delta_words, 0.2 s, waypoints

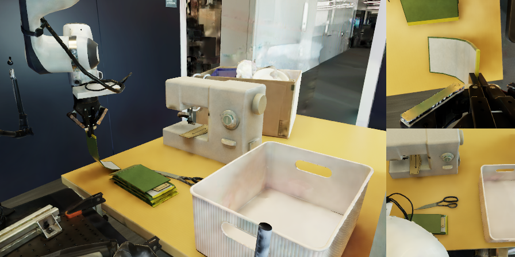R -346 342 916, 0 100 1, -76 0 -65, 4. Camera 493, 0 33 94, 100 0 0

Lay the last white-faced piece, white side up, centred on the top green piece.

R right 21 up 79 away 9 ccw 1 close 3
